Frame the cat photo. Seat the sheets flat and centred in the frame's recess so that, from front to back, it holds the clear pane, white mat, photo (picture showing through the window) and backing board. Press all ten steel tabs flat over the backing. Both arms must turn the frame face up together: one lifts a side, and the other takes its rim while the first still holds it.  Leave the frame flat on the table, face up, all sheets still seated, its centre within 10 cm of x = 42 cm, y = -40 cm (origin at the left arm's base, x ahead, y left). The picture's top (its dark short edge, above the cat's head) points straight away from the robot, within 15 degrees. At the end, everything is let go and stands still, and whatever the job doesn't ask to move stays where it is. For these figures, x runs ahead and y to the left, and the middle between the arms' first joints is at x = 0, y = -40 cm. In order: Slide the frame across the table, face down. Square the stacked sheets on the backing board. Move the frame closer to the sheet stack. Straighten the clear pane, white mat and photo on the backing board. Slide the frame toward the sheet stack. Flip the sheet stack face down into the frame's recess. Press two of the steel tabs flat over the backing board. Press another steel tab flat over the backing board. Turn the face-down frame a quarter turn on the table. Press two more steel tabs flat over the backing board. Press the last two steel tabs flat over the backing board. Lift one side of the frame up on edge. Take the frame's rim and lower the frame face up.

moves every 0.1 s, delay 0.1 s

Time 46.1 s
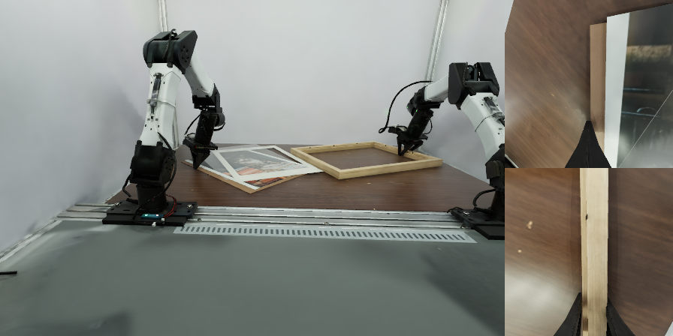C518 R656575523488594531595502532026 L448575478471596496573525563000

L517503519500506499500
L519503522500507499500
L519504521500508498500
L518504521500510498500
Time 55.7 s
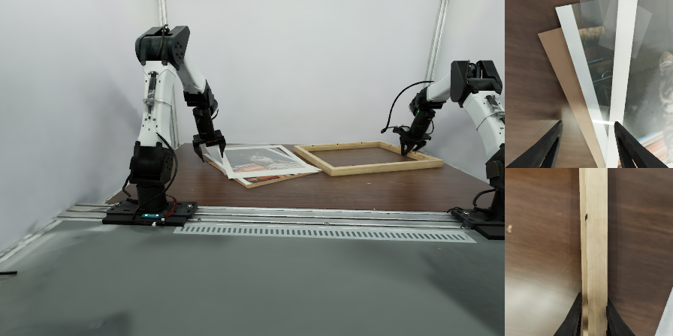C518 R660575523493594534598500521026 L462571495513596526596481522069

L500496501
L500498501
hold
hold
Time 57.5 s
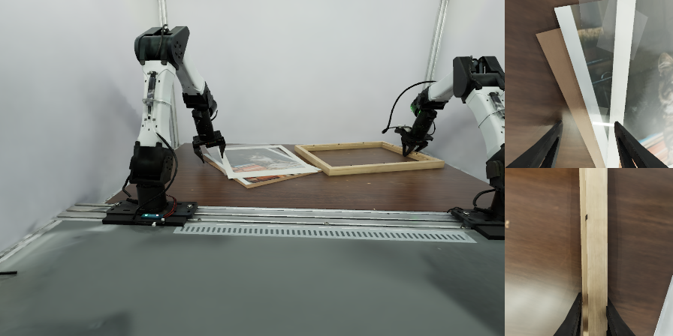C518 R660575520495593535599499517026 L462573495514595527595480522069

R457501487498496501490 L500507498
R451501486498495502490 L500507498
R447501485497494502490 L500507498
R444501484497493503490 L500507498
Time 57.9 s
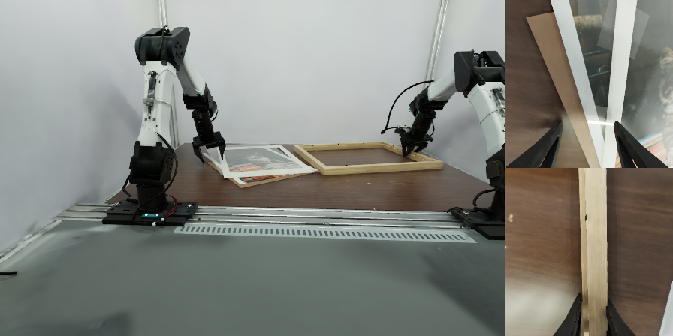C518 R657575517498593536599497513027 L462573495514595527595480522069

R442501484497491503490 L500506498
R442502483497491503490 L500507498
R449501486497490504490 L500507498
R450502486496489504490 L500506497
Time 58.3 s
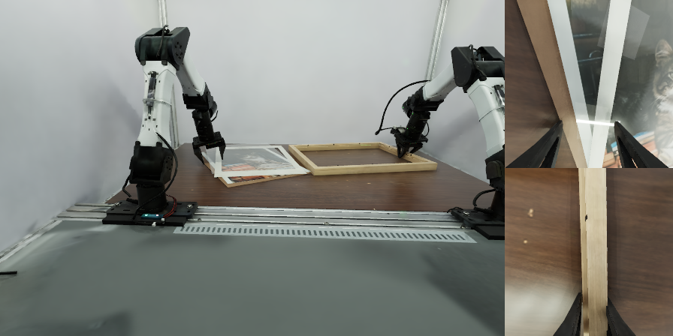C518 R651575514500593537599496511027 L462573496513595528596481522069

R450502487496489504490 L502506496
R448502486496489504490 L502506496
R450501487496489504490 L503506496
R450502487496489504490 L506505495498501498500
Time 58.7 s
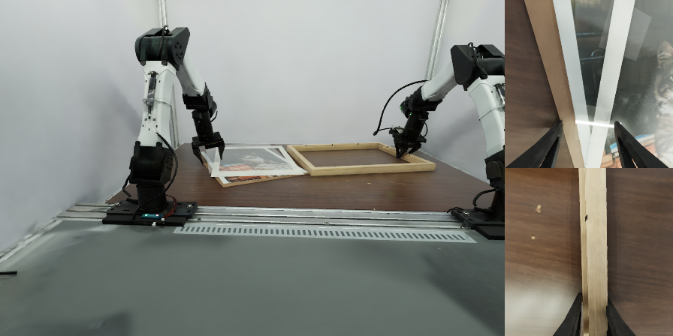C518 R649575513500593537599495510027 L461573496511595529596482523069

R450502487496489505490 L509505495497502497500
R450502486496489505490 L511504495497502496500
R451502487495489505490 L511504495497502495500
R451502487495489505490 L513504495497503495500
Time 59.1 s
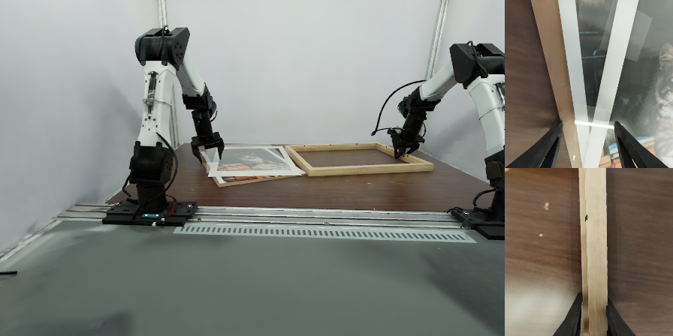C518 R647575512501593538599495510027 L460573496510595529596483523069

R451502487495489505490 L515503494497503494500
R453502487495489505490 L516503494497503494500
R454502487495489505490 L516503494497503494500
R455502487495489505490 L516503494497503494500
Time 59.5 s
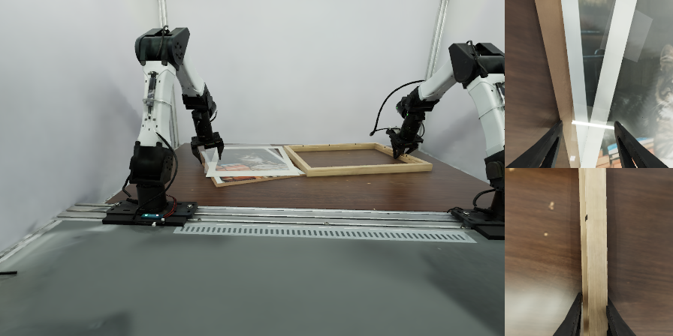C518 R646575512501593538599495510027 L460573497510595529596483523069

R456502487495489505490 L516503494497503493500
R456502488495489505490 L516503494497503493500
R457502488495489505490 L516503494497503493500
R457502488495489505490 L516503494497503493500
R457502488495489505490 L516503494497503494500
R457502488495489505490 L516503494497503494500
R457502488495489505490 L515503494497503494500
R457502488495489505490 L515503494497503494500
R457502488495489505490 L515503494497504494500
R457502488495489505490 L515503494497503494500
R457502488495489505490 L515503494497503494500
R500500500500500500490 L500500500500500500500
hold
R498500500
R495500500
R492500499497498503490 L502503497498504497500
R491500498495498506490 L504505494496508495500
R487500496495497506490 L505505494496508495500
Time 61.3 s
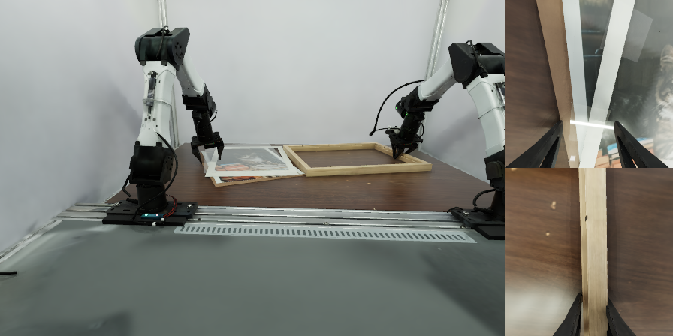C518 R646575512501593538599495510027 L460573497510595529596483522069

R483500494495496506490 L506505494497506495500
R478500490496494506490 L506505495497504496500
R473501488495493506490 L507505495497503496500
R470501485495492506490 L507505495497503496500
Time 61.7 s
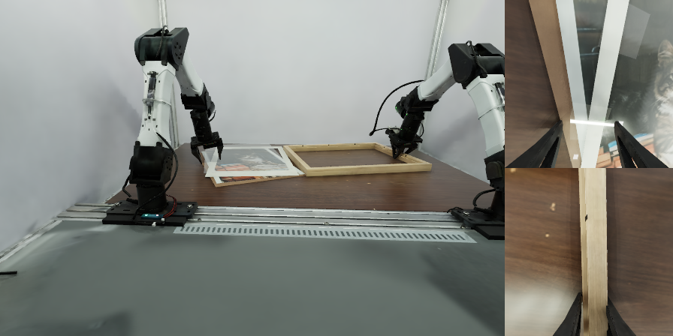C518 R646575512501593538599495510027 L460573496513595528596482519069

R468501483495491506490 L507505495497503496500
R464501482495490506490 L506505495497503496500
R460501483495489506490 L506505495497503496500
R458501480495489506490 L506505495497502496500
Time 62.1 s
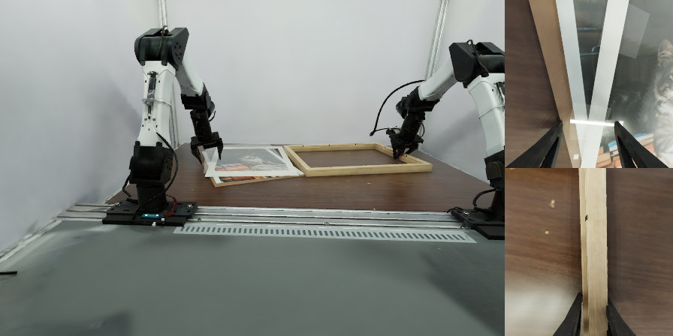C518 R646575511501593538599495510027 L460573496513595528597482518069

R456501477495489506490 L506505495497502496500
R456501478495489506490 L506505495497502496500
R455501479495488506490 L507505495497502496500
R456501480495488506490 L507505495497502496500
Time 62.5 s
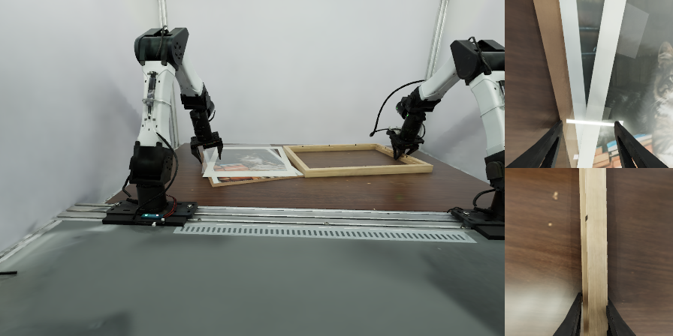C518 R645575508502592538599494509027 L460573497513595528597481518069

R456501480495488506490 L507505495497502496500
R457501481495488506490 L508505495497502496500
R457501482494488506490 L508505494497502496500
R458501483494489506490 L508505494497502496500
